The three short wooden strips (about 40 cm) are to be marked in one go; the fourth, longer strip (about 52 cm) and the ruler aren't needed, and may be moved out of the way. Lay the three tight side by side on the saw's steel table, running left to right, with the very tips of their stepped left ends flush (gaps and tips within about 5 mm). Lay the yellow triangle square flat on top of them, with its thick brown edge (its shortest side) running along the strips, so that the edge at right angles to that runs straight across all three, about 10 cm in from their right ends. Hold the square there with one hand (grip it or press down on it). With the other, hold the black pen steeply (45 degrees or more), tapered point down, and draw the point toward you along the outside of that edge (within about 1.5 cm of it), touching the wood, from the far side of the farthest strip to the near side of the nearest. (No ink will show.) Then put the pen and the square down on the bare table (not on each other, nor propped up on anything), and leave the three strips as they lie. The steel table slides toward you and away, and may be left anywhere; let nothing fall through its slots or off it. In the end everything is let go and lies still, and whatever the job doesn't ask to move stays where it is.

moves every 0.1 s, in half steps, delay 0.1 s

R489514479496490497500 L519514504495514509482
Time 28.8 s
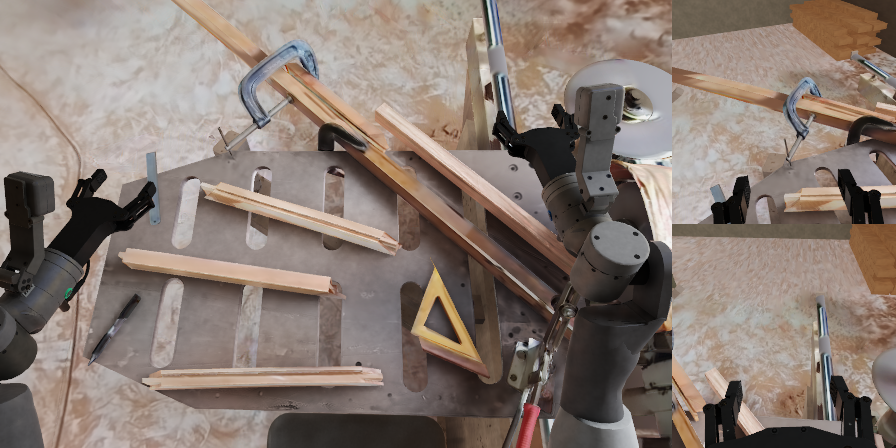C565 R560645360491525596599497510073e567673230 L419649338528525593596498472072e406668207

R476528459489478493500 L536528509492526517482
R479536450487476490500 L540534511491530521488
R481534450489476489500 L542536511490530519500
R479536450487476490500 L540534511490530519500
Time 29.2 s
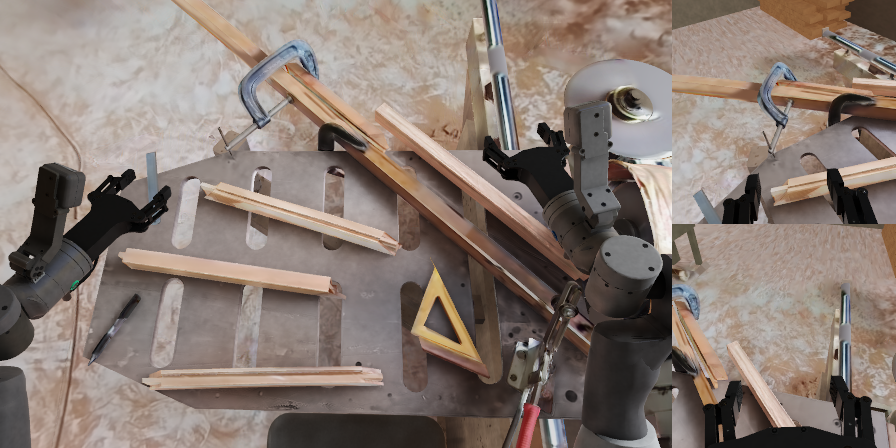C565 R555650353478532592597495525072e575672225 L427654340541533585589506455055e397663211

R479536450487476490500 L540534511491530521500
R477534451487476490500 L540534513491530521500
R479534450487476490500 L542534513489532522500
R477534449489474489500 L540534513491532521500
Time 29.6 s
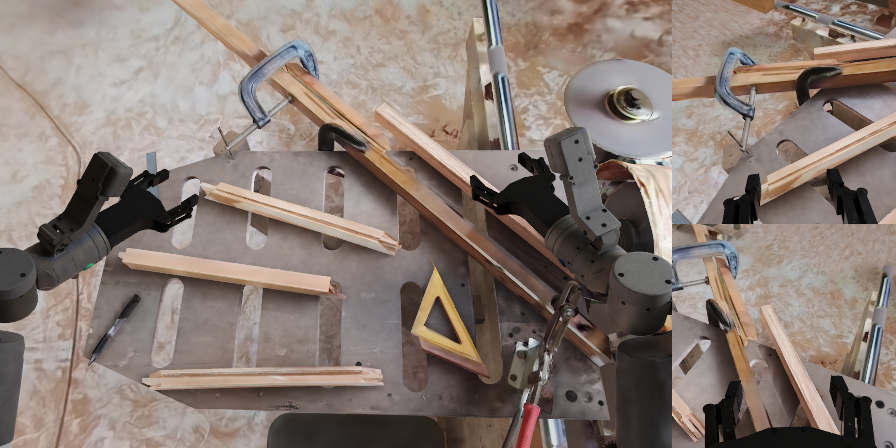C565 R549657342464542583590492543072e586668219 L436662341553546571575514435055e388654220

R477536449489474489500 L538532513491530521500
R477536449487476490500 L540532511490530519500
R475536449487476490500e557460487 L540528513492530519500
R475536449487474490500e555456491 L538530513491530521500
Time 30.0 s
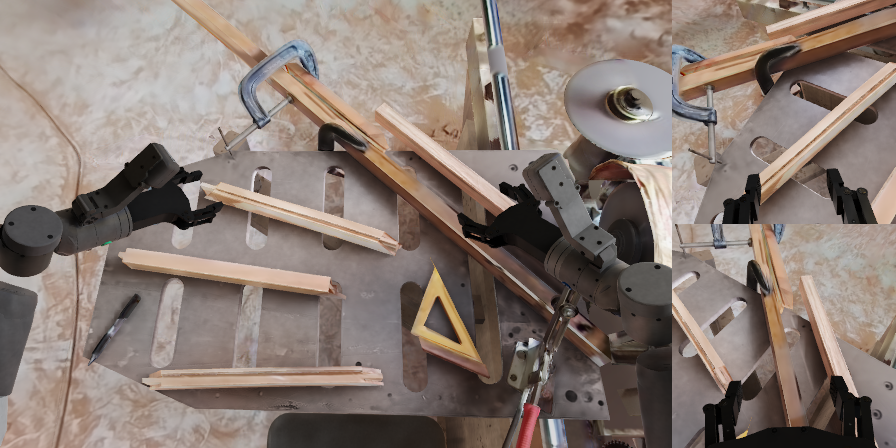C565 R544663332453552571580491560072e595662215 L444669343560559554556518419055e384647233

R477538451486474488500 L540530513491530521500
R475536451487474490500 L544528514492530519500
R475536451489474491500 L546528514490532517500
R477534451489476491500 L544528514490532517500
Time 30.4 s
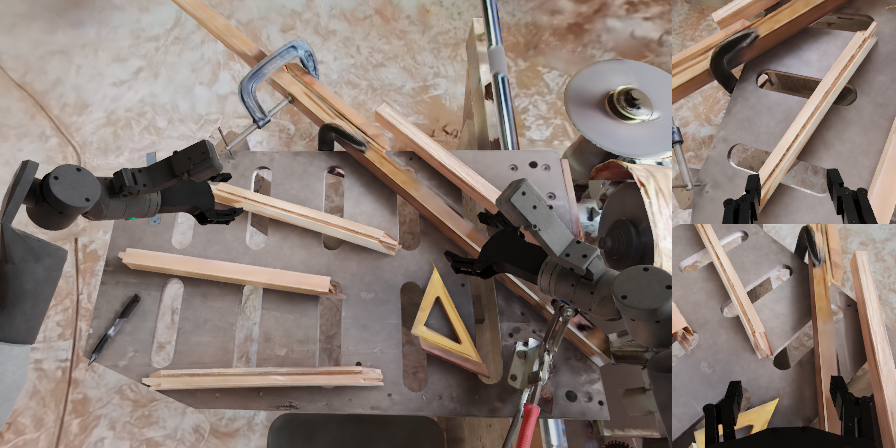C565 R538670322444561556566492574072e604655215 L452676345560572536533519407055e387642247

R477538449487476490500 L543528517492530519500e530466575
R475536449487474490500 L544530514492530519500e532458575
R477534451487474490500 L540530513491532521500
R478534452489474489500 L542530513491532521500
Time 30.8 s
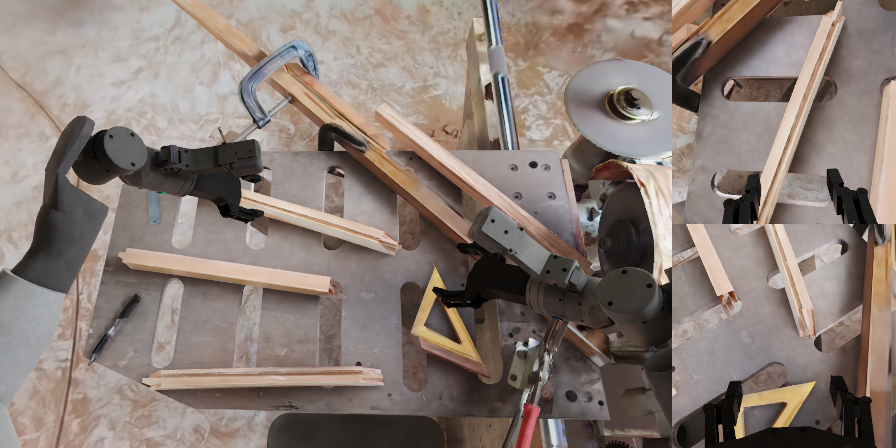C565 R532677311439569539551497586072e610649216 L460683347555582517508515402055e394637262

R478532454489476491500 L542526513490528517500
R488520473493486495500 L527516509495516511500e532464542
R499506492497496496500e511484509 L519516510495516511500e529462539
Re509486505 L517522508494520515500
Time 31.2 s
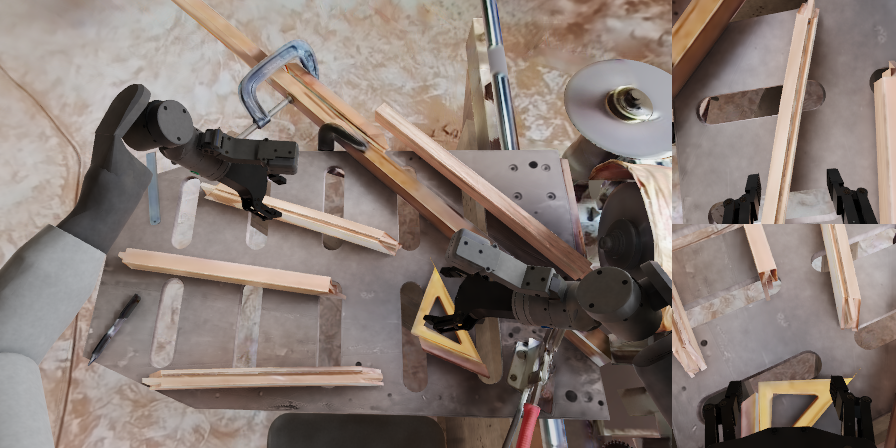C565 R528682303438574526539500592072e612646219 L468688349548588503490509401055e403631273

R504502501 L525518509494518513500
L515510506497510508500
L507508505499508508500
L510510503497510506500e527474519
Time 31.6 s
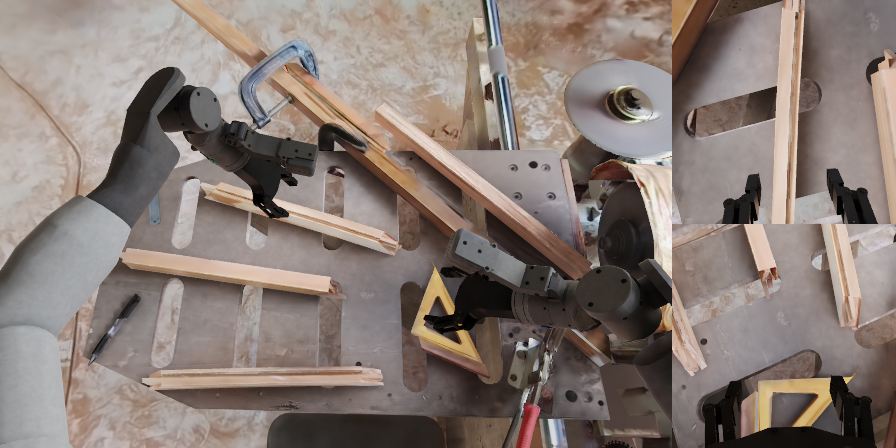C565 R528682303438574526539500592072e613644220 L471692350541591496479505402055e411625280

L515510504497510506500
L509510507499508508500
L510508503499508506500
L510508503499510506500
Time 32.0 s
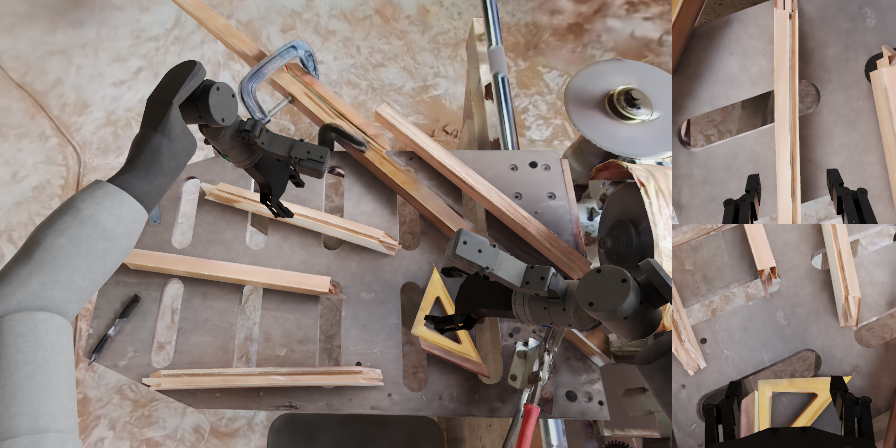C565 R528682303438574526539500592072e613644220 L474694350537592491472502404055e417621284

L508508503497508504500
L504504503
L496502503
hold
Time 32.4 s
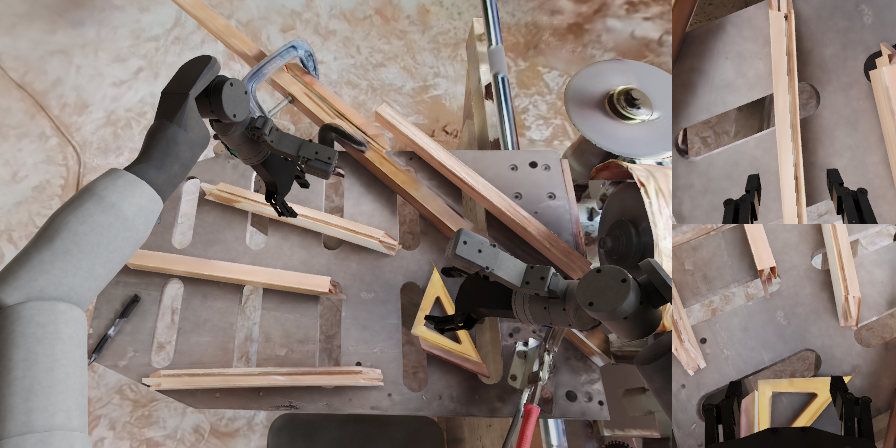C565 R528682303438574526539500592072e613644220 L475695351535593488469500405055e422618286

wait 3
L494526503503502510500
L488552504506502517500
L496558499504500516500
L498552498503500510500
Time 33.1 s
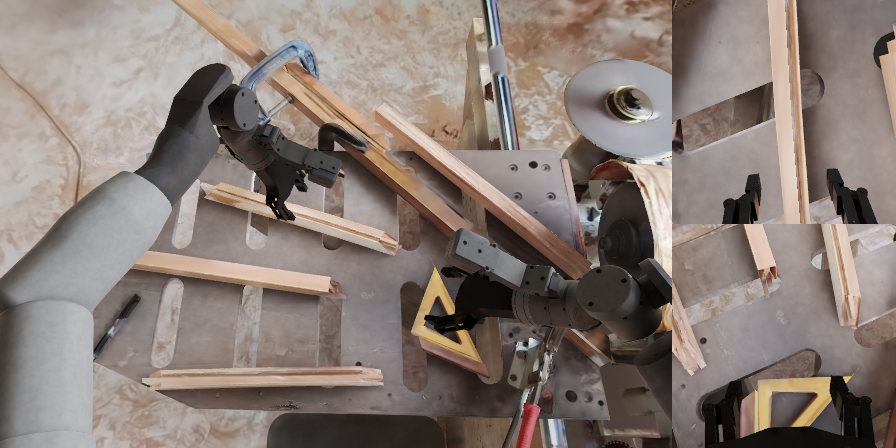C565 R529682303439574526539500592072e613644220 L473701352527596491468500405055e423619286

L500546500
L500542498e519502504
L500524498498500500460e513496504
L492508501501502504460
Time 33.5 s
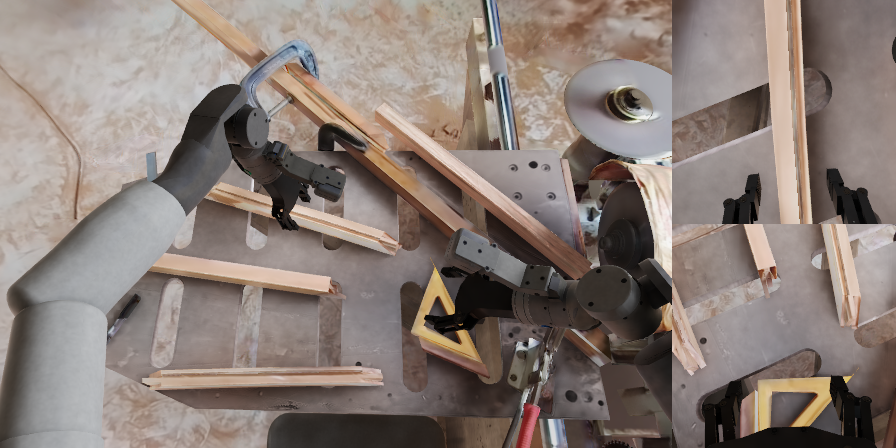C565 R529682303439574526539500592072e613644220 L474710351526596492468500405049e426622286

L500500502500500502460
L502500500500500500476
L500500502500500500476
L500500502500500500475
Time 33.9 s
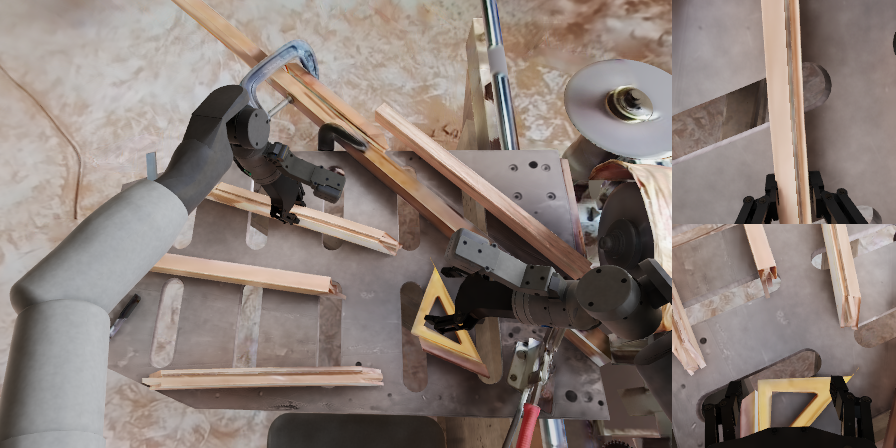C565 R529682303439574526539500592072e613644220 L473710351524597492468500405026e427621286

L498482498
L495464495
L470466488502492500490
L449478478502486500490
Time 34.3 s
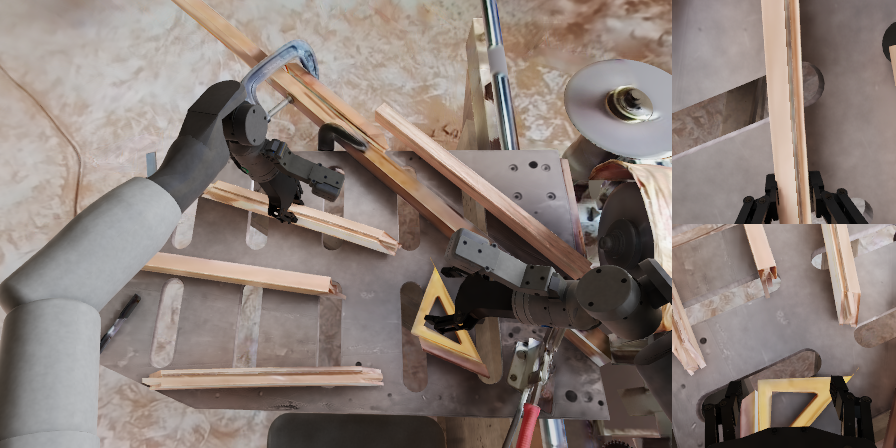C565 R529682303439574526539500592072e613644220 L472706350524597492469500405026e423619286

L436490470500486500490
L438494470500486498490e428472473
L455496478500490498490e449472478
L445498479502490502490
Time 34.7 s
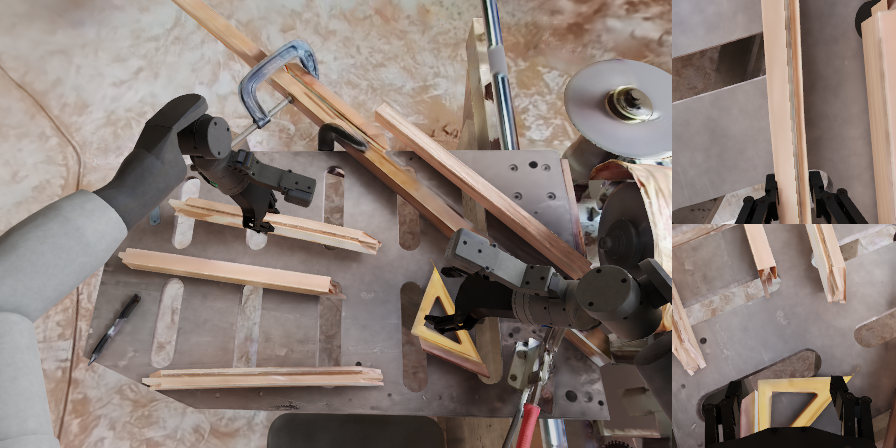C565 R529682303439574526539500592072e613644220 L460705345526596494479500402026e408616281

L442498473502486500490
L447498477500488500490
L459498479500490500490
L463498483500490500490
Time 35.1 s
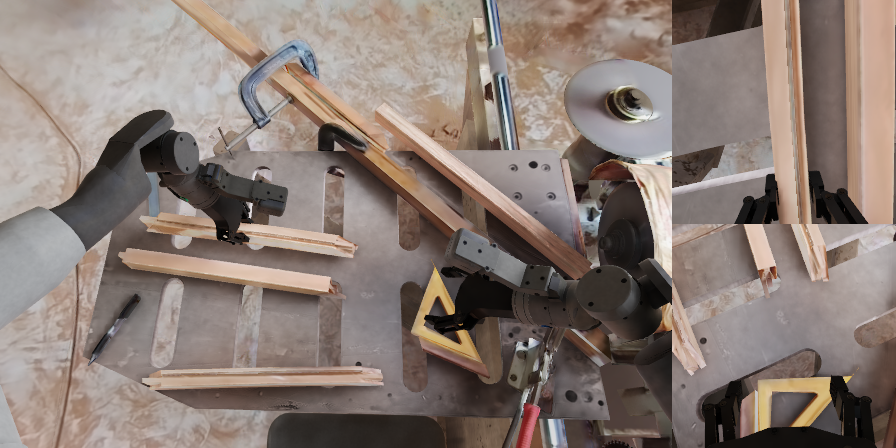C565 R529682303439574526539500592072e613644220 L450705340525597497487500401026e398613275

L461500483500492500490
L470500488500494498490
L485498494e489484493
L492506497e498486498
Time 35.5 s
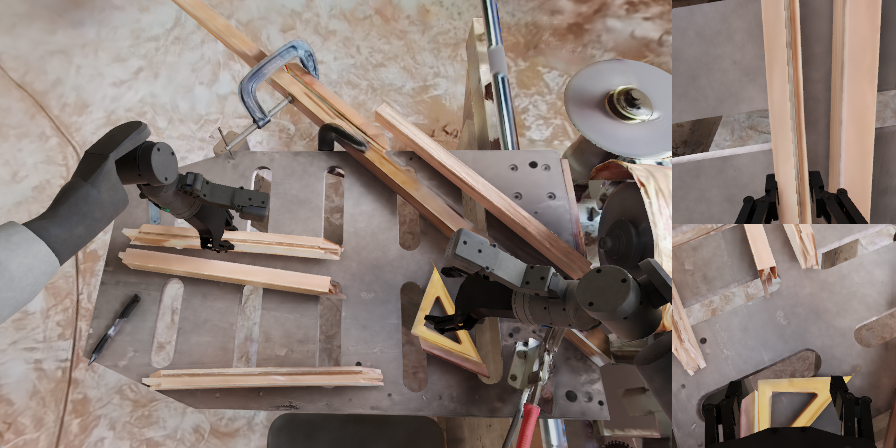C565 R529682303439574526539500592072e613644220 L443705336526597498492500400026e393613271

L492512499502498502490
L494514497
L494512497
L494512499
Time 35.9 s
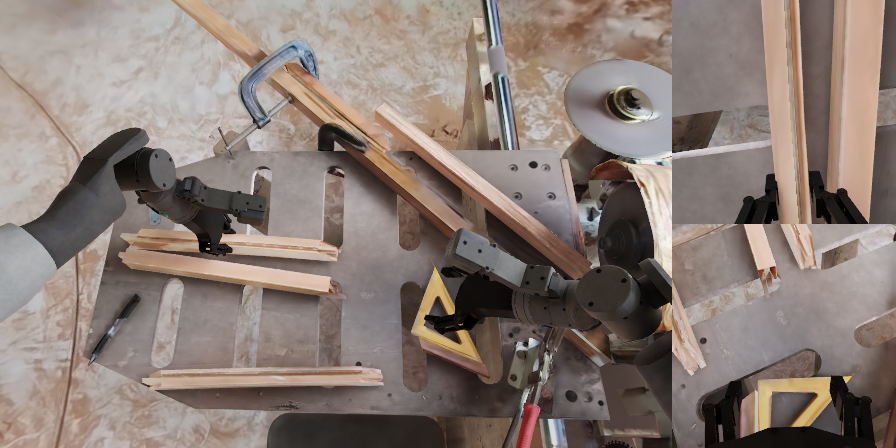C565 R529682303439574526539500592072e613644220 L442707336525597499493500400026e393612271

L496514501
L498514500
L500508502
hold
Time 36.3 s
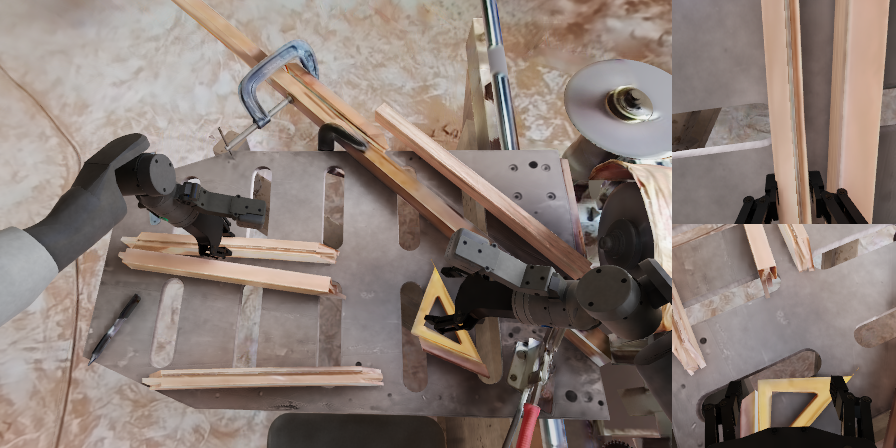C565 R529682303439574526539500592072e613644220 L441710335525597499493500400026e393613271

hold
hold
L500500502500500500514
L500500502500500500510
L500500500500500500508
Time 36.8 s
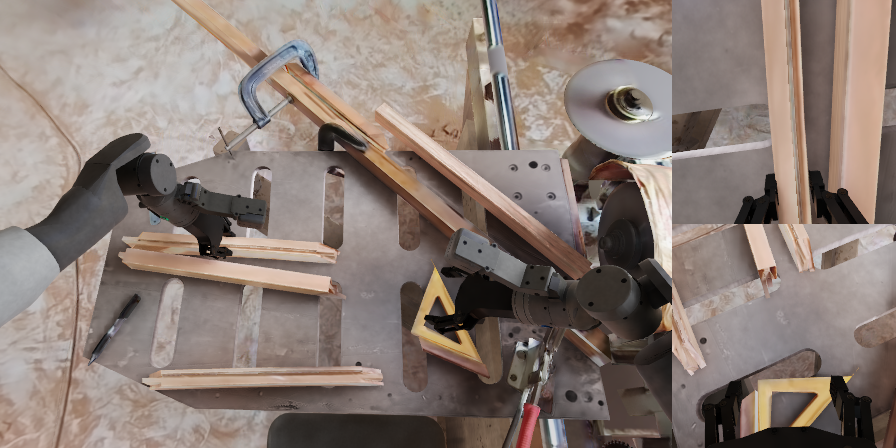C565 R529682303439574526539500592072e613644220 L441710336525597499493500400030e393613271

hold
hold
hold
L501470496500500498516
L503440494500500498516
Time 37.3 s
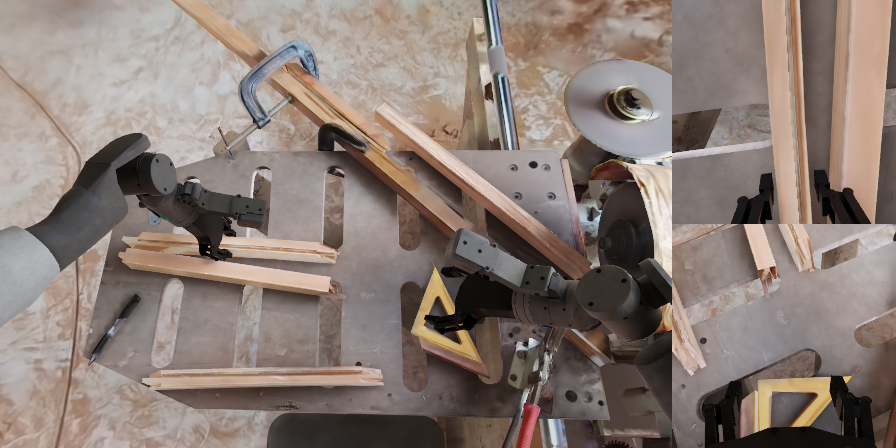C565 R529682303439574526539500592072e613644220 L442709335526597498493500400037e392612270

L509440475501496492514
L520458451500496486506
L509480461499498490500
L513490460500498488500
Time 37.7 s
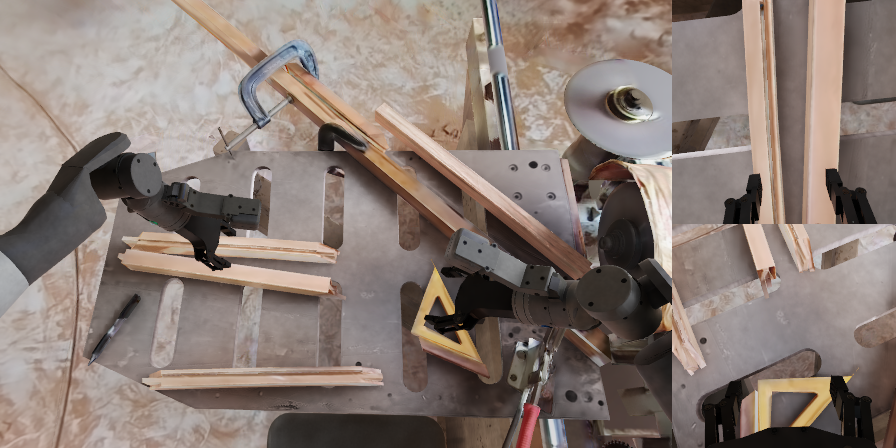C565 R529682303439574526539500592072e613644220 L444700329532595498495500400053e386609264

L521494443500498484500
L521498431498498484500
L521496433500496484500
L521496431500496482500
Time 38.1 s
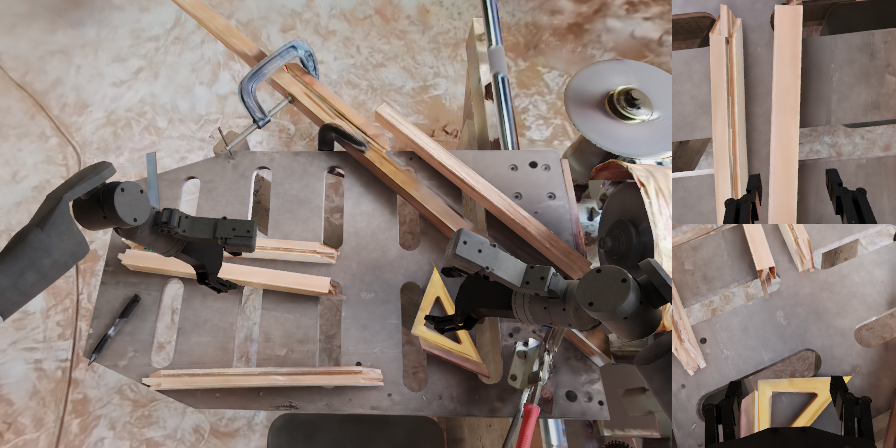C565 R529682303439574526539500592072e613644220 L449698318542591499496501400053e380610256

L521496429498498482500
L523496430498498482500
L523496430500496482500
L521498431500496484500
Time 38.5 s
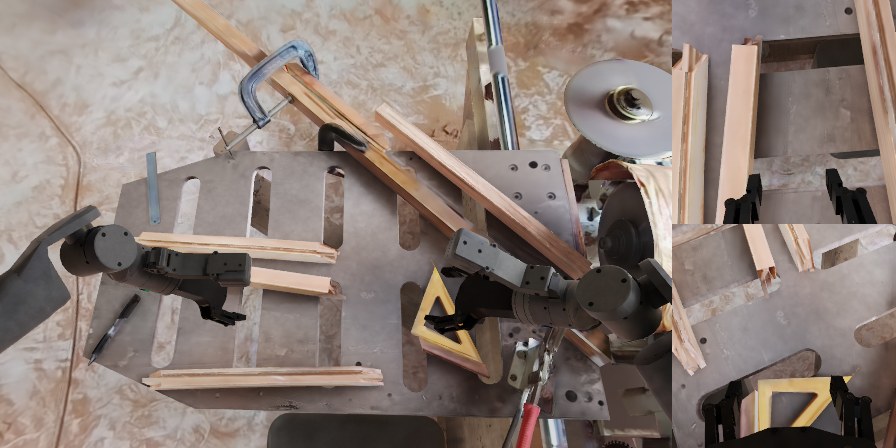C565 R529682303439574526539500592072e613644220 L454697304554584500498501400053e374610245

L521498429498496482500
L523498428498498482500
L520500435498498484500
L512500456497498490500
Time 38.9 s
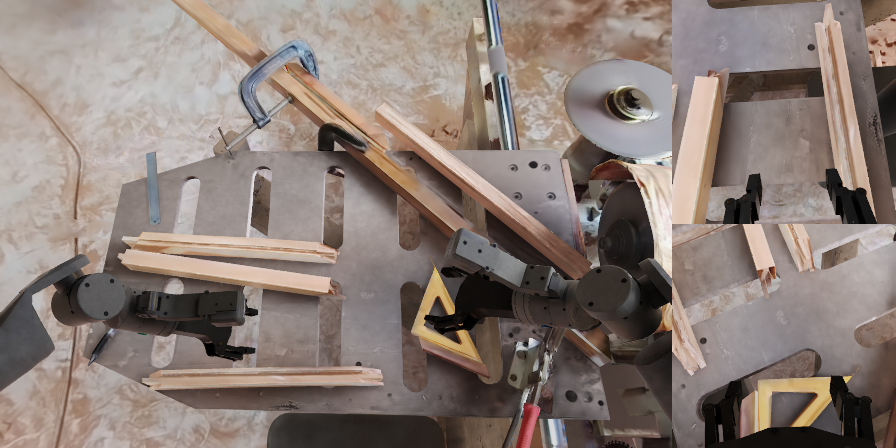C565 R529682303439574526539500592072e613644220 L459696291564577501500501400053e371610234

L508500465497498492500
L510498466499498492500
L509500464499498492500
L508500471499498494500
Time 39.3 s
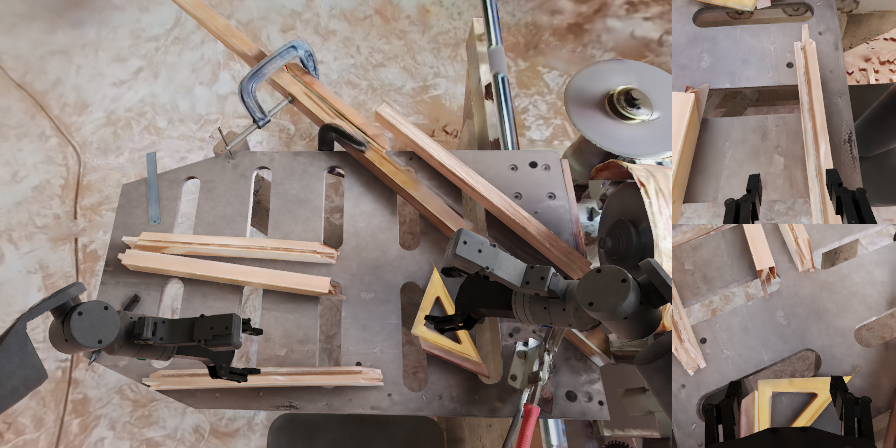C565 R529682303439574526539500592072e613644220 L462695284569572501502501400053e370609229

L505502477499498496500
L504500481499498496500
L502502484
L504502485497500496500
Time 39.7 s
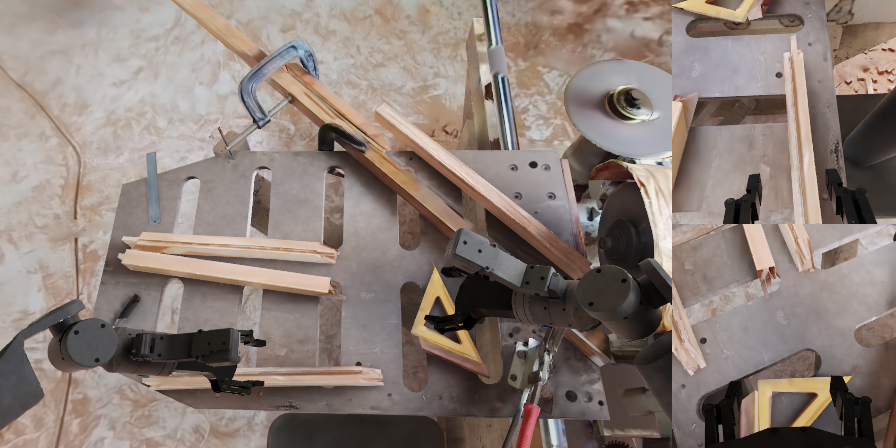C565 R529682303439574526539500592072e613644220 L463695280571570502503500400053e369609226

L504500483
L502500486499498496500
L501502492
L497504494
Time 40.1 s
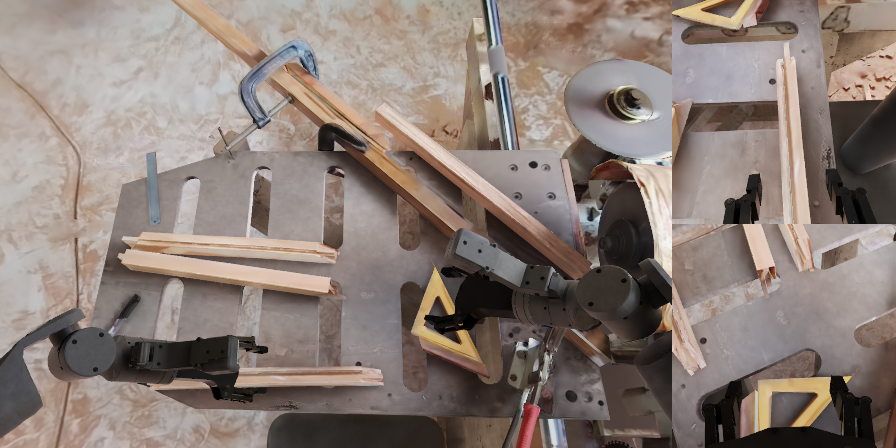C565 R529682303439574526539500592072e613644220 L464695277573568502503500400053e369608224

hold
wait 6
L496526501501500504500
L490550499499502508500
L492554497497502506500
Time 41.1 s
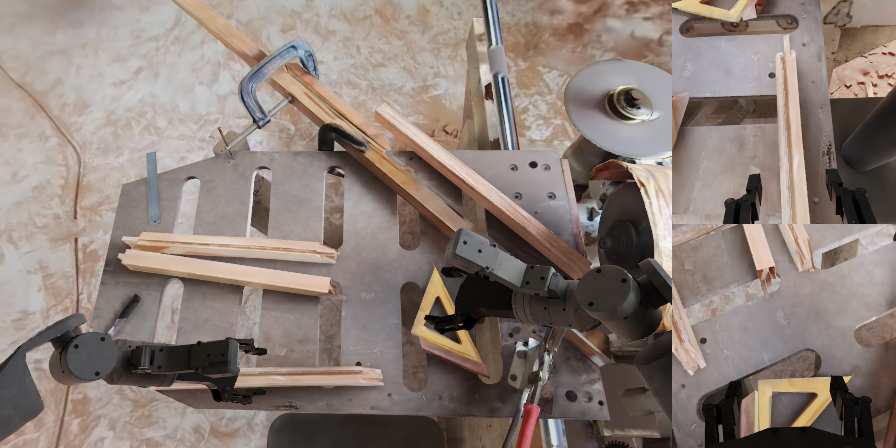C565 R529682303439574526539500592072e613644220 L463699277572569503503500400053e369609225

L496548499
L498544498
L500540498
L500524498500500500460
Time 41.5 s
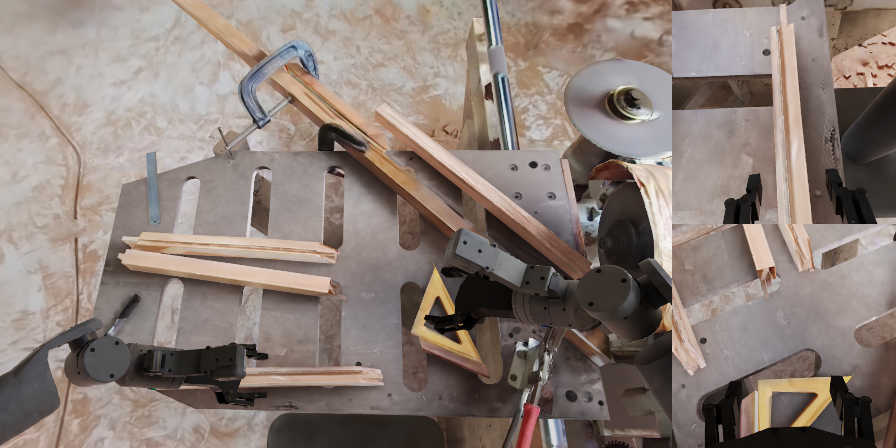C565 R529682303439574526539500592072e613644220 L462708277571571502503500400053e370611230

L500508498500500500460
L500502500500500500460
L500500500500500500475
L500500500500500500475
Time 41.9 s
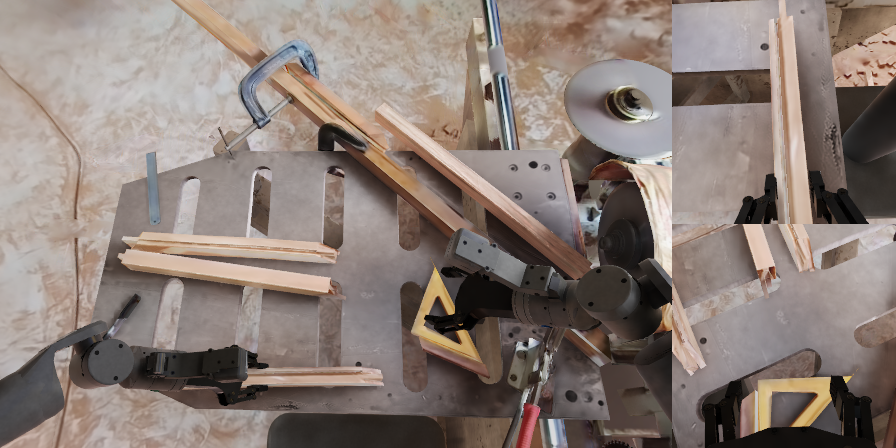C565 R529682303439574526539500592072e613644220 L462710277571571502503500400027e370612231

L500500500500500500475
L500480502
L500460502
L493456521502504500490
L483464537502508500490
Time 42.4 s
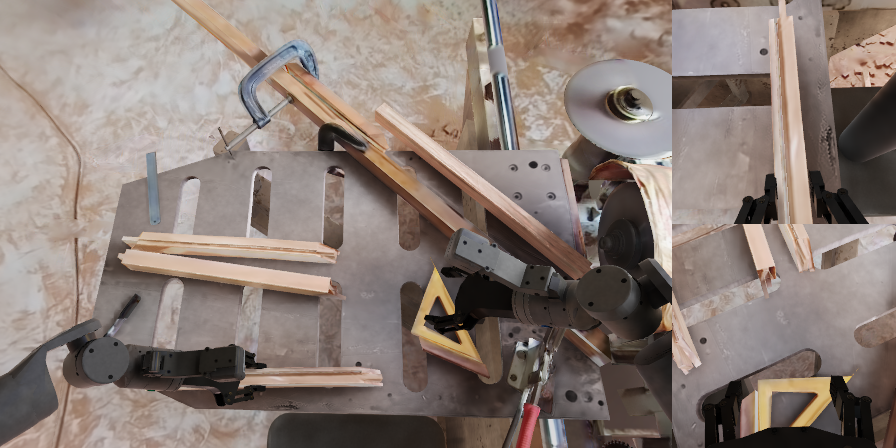C565 R529682303439574526539500592072e613644220 L462706276570571501502499400027e370611230

L469480556502510500490
L466490567502514500490
L471496558502510500490
L471496558502510500490
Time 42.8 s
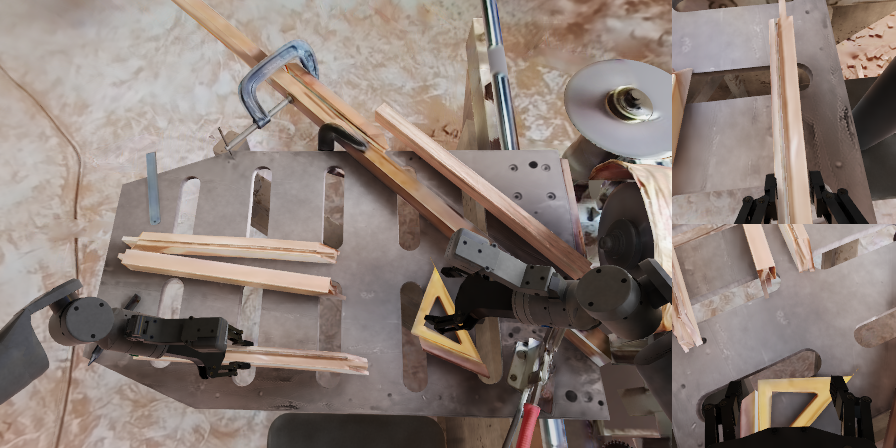C565 R529682303439574526539500592072e613644220 L455703286570571495494499400027e371611234

L466496561502514500490
L471496558502510500490e512518533
L471496558502510500490e515520534
L469498558502512500490
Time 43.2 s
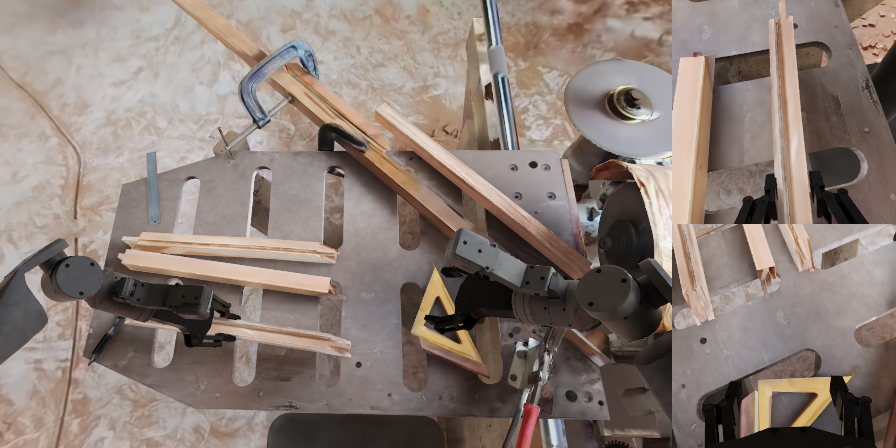C565 R529682303439574526539500592072e613644220 L449702296570571489485499401027e373613241

L471498556502510500490
L478500547502508500490
L481506541500508500490
L485506536500506500490
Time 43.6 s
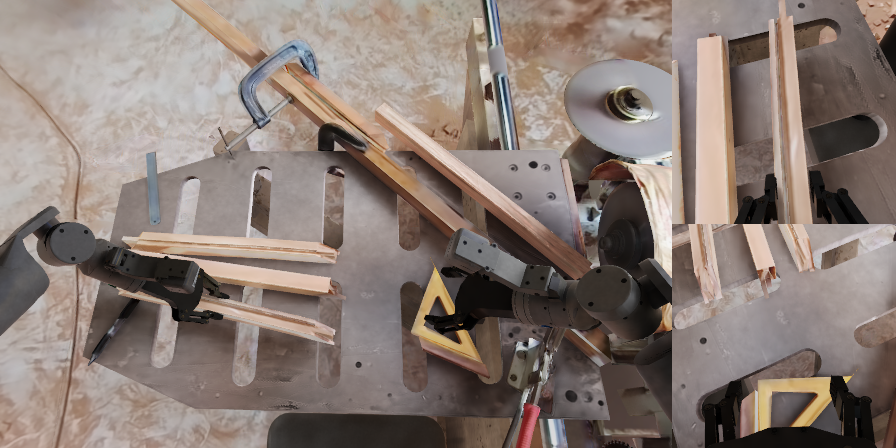C565 R529682303439574526539500592072e613644220 L443703305568571483477499403027e377616248

L493502523
L499506510
L503512504
L503516504
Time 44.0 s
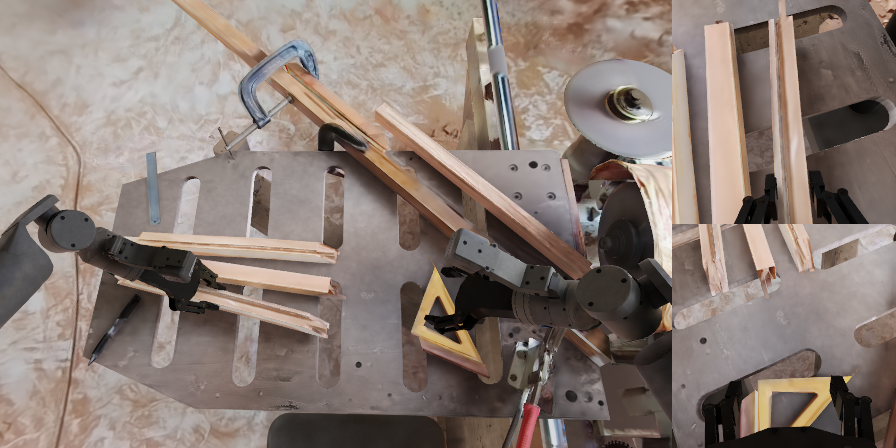C565 R529682303439574526539500592072e613644220 L441705309568571482476499403027e379618252

L503514504
L503512504
L502512502e508494513
L502514502e508494515
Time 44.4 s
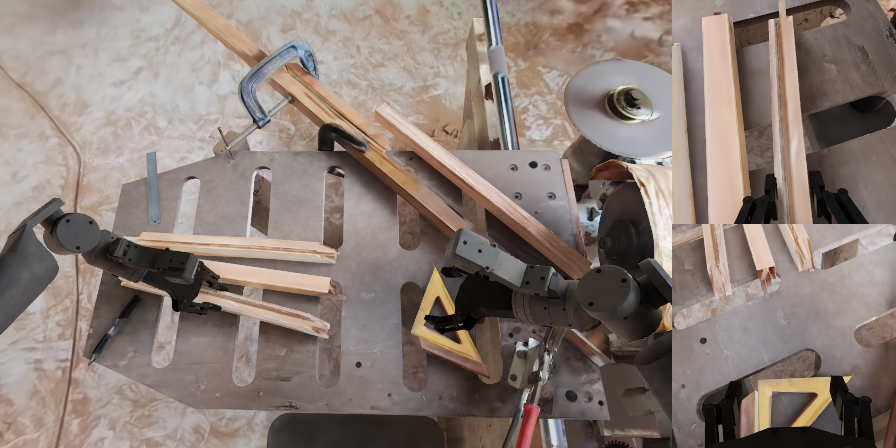C565 R529682303439574526539500592072e613644220 L441709309568571482476499403027e380619254

L501508504
L503502504
hold
hold
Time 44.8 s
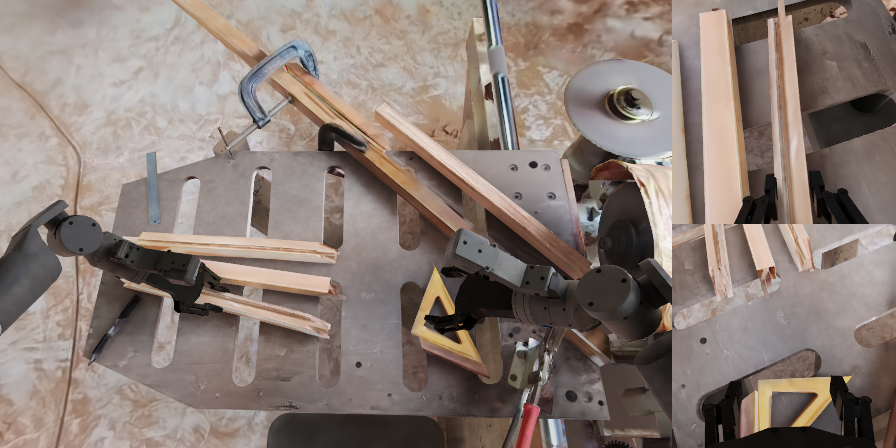C565 R529682303439574526539500592072e613644220 L441710309568571482476499403027e381618255

hold
L500500502500502500514
L500500500500502500509
L500500500500500500506
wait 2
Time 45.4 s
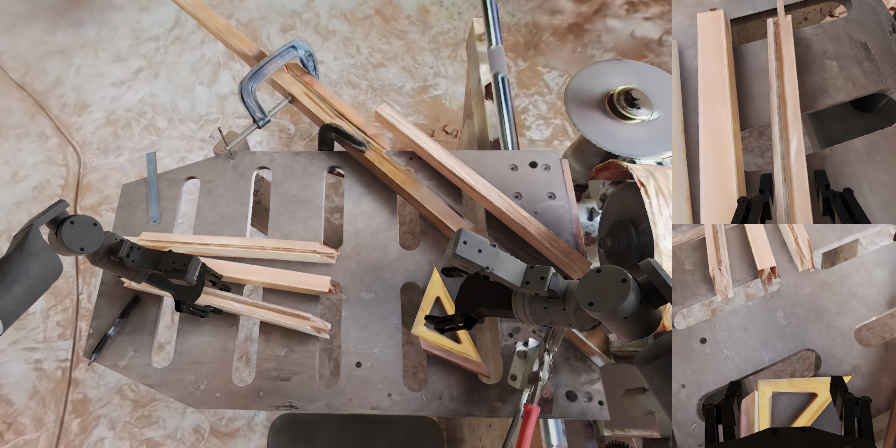C565 R529682303439574526539500592072e613644220 L441710309568571482475499403035e381618255

hold
L500472500
L500444498502498500500
L500454498513488504473
L499478490521480507473
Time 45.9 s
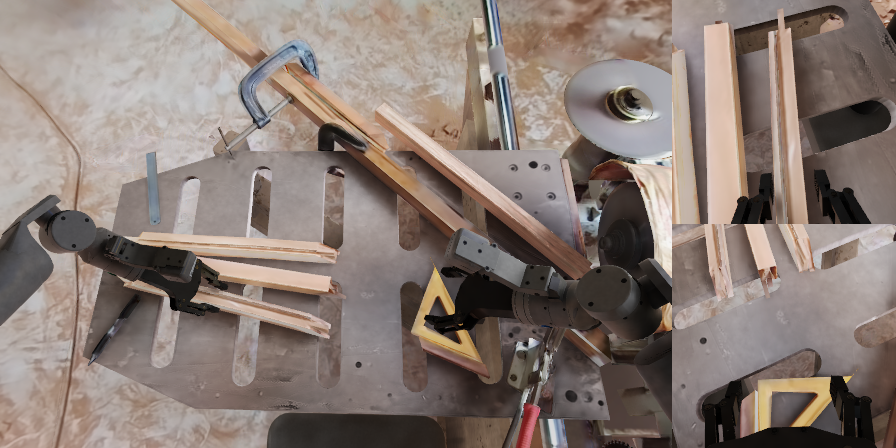C565 R529682303439574526539500592072e613644220 L441704309568572485478501403029e378615251

L499490478523478509484
L501496474524476511500
L503498473523476509500
L503498473523476509500
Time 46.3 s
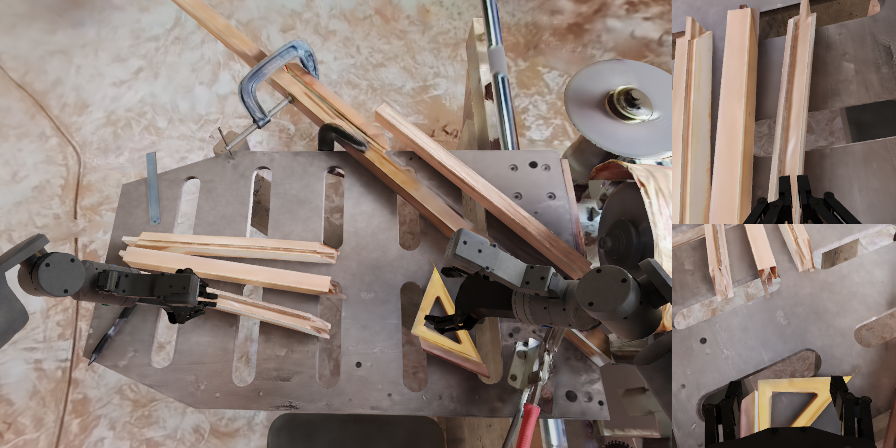C565 R529682303439574526539500592072e613644220 L440703307562578511495518402006e371610236

L500500472524476511500
L502500471524476511500
L503508473521478509500
L505512473519480508500
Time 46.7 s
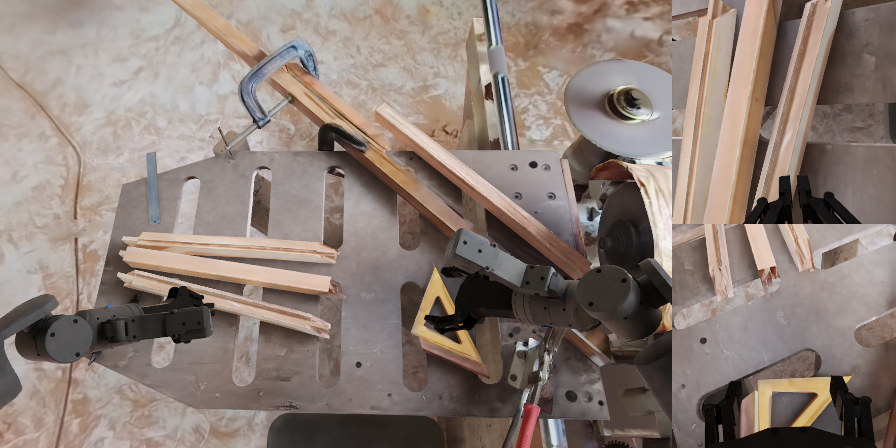C565 R529682303439574526539500592072e613644220 L439703304550578537510537408006e369608223

L503532479511486505500
L504550485504494501500
L502554500
L503548508
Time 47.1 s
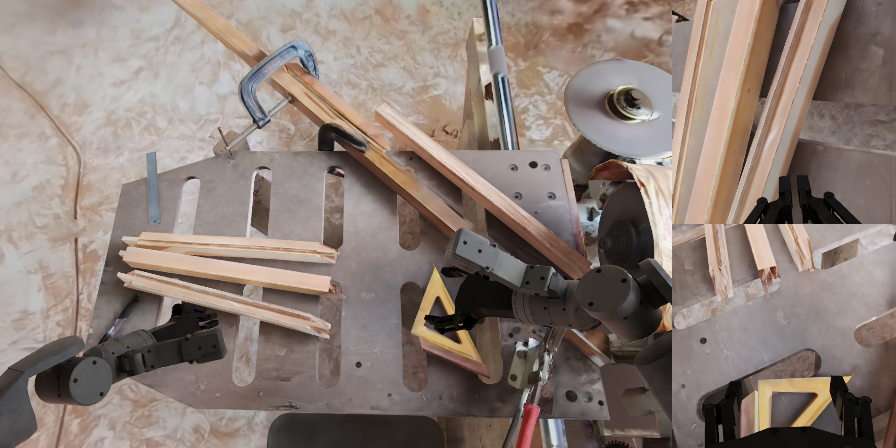C565 R529682303439574526539500592072e613644220 L439709302544576548517545412006e369608222

L503528522
L504510530
L505500536
L505498540
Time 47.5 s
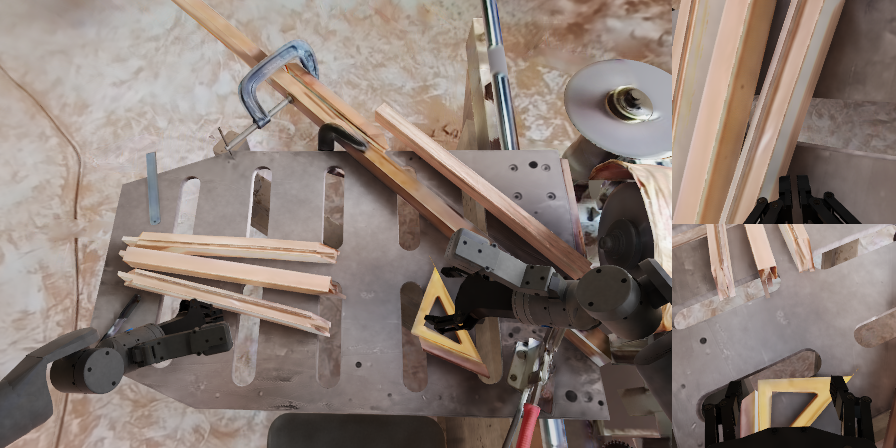C565 R529682303439574526539500592072e613644220 L439714306544577547517544412006e370611229

L503498540
L503498542
L503498542
L503498542
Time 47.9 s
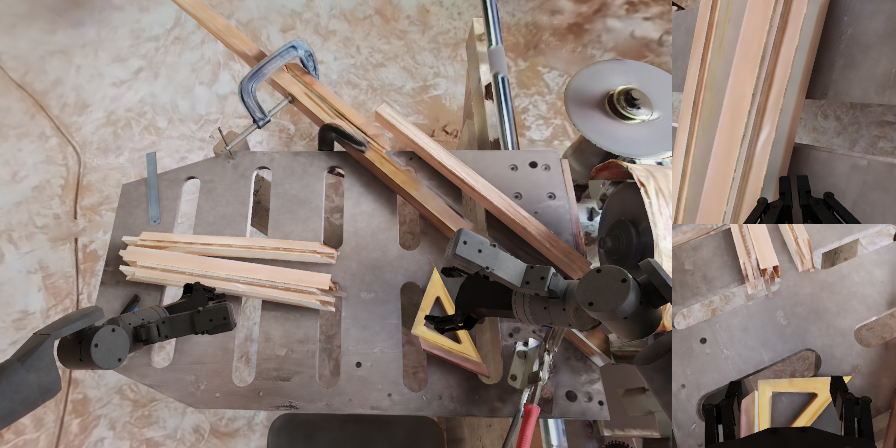C565 R529682303439574526539500592072e613644220 L440714313544577547517544412006e371612234

L505496536
L504496530e506514511
L502496518e503512504
L501498508
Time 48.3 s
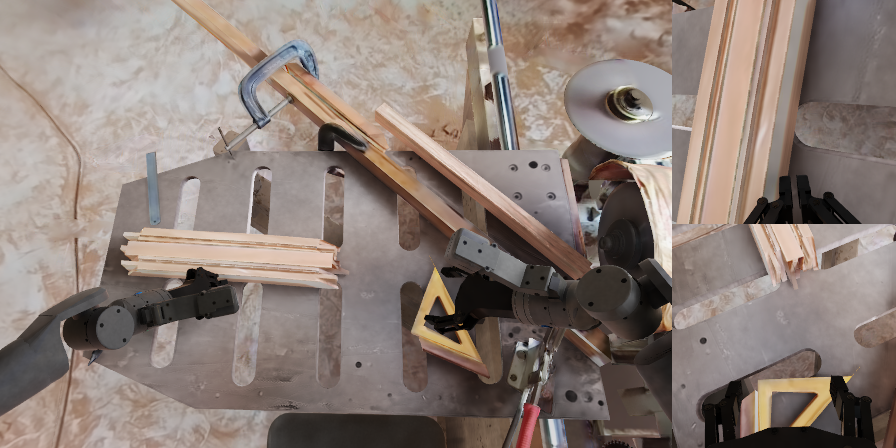C565 R529682303439574526539500592072e613644220 L441714319544576547517544412005e372614237

L501486494
L500470484
L494444483498498500500
L490426487496496501500
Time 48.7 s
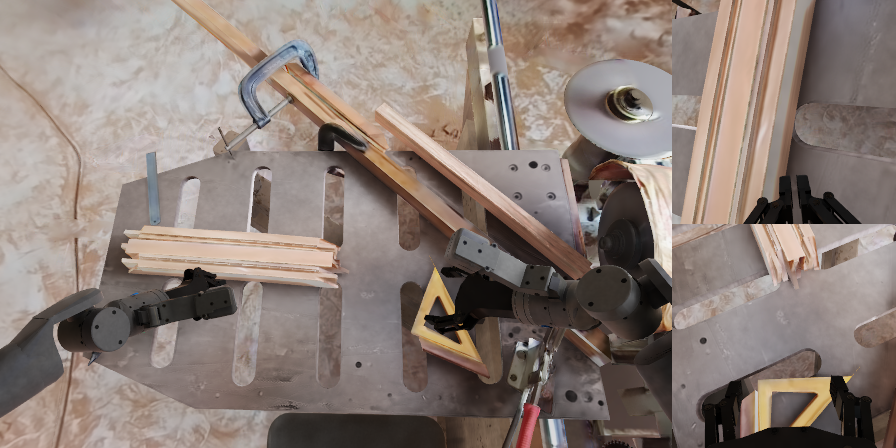C565 R529682303439574526539500592072e613644220 L440710317544577546517543412005e371613233

L468434490492488501525
L448456485484480504525
L462478491490486503516
L463484493490486501500
